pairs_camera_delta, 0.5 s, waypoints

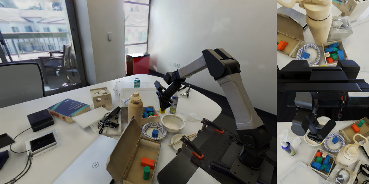R 154 107 871, -60 72 34, -8 -48 87, 30. Camera 637, 3 -88 -47

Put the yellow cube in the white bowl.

position x=+60 y=+32 z=-14 rotation rx=-2.0 ry=+14.6 rz=-0.8 grip=-5
